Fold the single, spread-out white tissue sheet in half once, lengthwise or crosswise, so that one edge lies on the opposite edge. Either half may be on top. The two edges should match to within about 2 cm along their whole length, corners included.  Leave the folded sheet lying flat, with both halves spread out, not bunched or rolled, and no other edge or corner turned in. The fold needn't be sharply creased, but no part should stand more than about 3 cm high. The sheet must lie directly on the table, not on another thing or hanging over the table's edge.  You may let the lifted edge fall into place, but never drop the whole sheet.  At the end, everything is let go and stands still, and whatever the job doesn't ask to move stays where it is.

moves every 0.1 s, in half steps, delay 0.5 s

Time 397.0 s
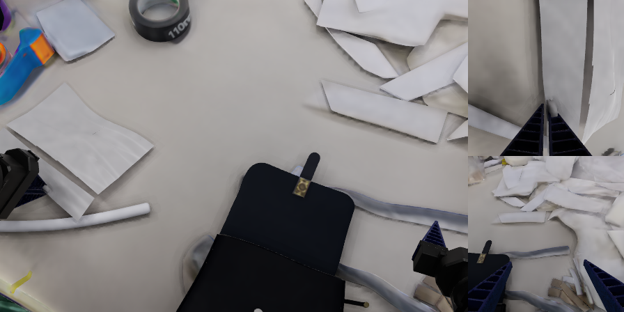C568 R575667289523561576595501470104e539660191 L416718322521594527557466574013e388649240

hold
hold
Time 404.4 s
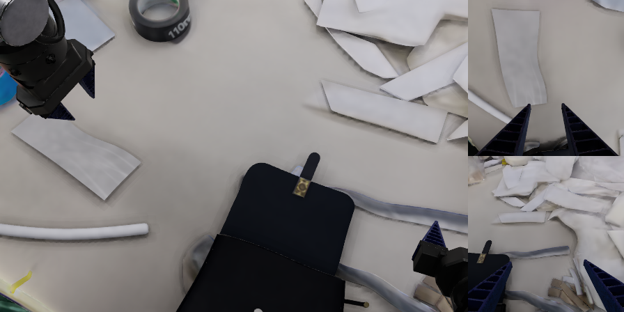C568 R575667289523561576595501470104e539660191 L436690347506600507561491579046e397629289

L511546373506490498500
L512544403507486495500
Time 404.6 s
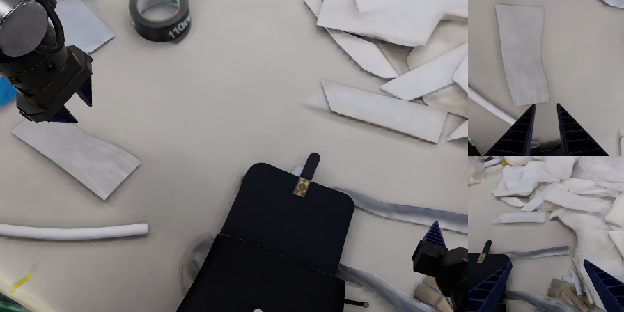C568 R575667289523561576595501470104e539660191 L436693340506600508558491581013e393631283

L513544411504486494500
L509540434505486496500
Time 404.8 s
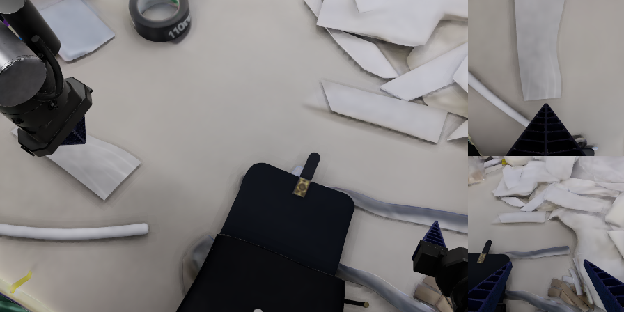C568 R575667289523561576595501470104e539660191 L438699324506599510553488584000e386634274

L509540447503488497500
L508536465503488497500
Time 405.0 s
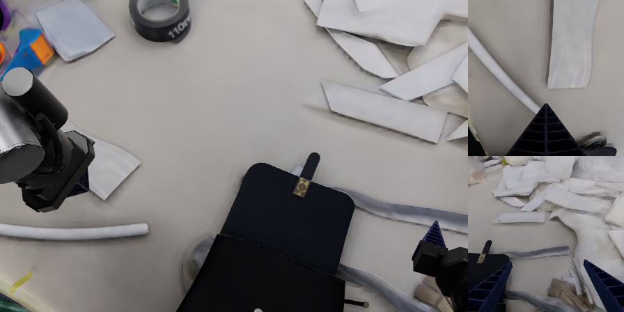C568 R575667289523561576595501470104e539660191 L438703311506599513550486586000e381636264

L505532474503490497500
L503526486501494497500
